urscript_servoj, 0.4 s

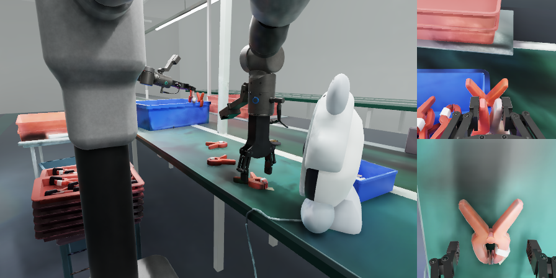R joints 93 69 -117 -122 10 46 58, 286 -263 30, 0 0 -100, 100 9 0, 71. L joints 59 82 -36 -102 -84 -9 15, 518 518 197, 96 14 -25, 14 -99 -1, 24. Camera -93 -682 242, 50 84 -23, 86 -51 0
servoj([1.6161, 1.1994, -2.0344, -2.1372, 0.1726, 0.8060, 1.0188]) # right
rq_move(4) # right
servoj([1.0227, 1.4314, -0.6212, -1.7837, -1.4586, -0.1491, 0.2626]) # left
rq_move(171) # left

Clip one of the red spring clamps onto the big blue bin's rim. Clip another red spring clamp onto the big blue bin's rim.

servoj([1.5758, 1.1839, -2.0413, -2.1168, 0.1785, 0.8042, 0.9772]) # right
rq_move(14) # right
servoj([1.0489, 1.4957, -0.5435, -1.7386, -1.4992, -0.2494, 0.2597]) # left
rq_move(30) # left
